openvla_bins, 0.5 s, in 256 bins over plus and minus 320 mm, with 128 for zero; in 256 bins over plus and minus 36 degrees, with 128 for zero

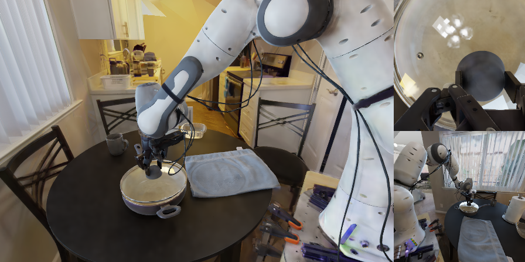R -173 156 788, -4 90 44, -65 31 -69, 54. Camera 598, 0 -91 -41

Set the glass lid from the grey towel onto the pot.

128 128 128 128 128 128 40
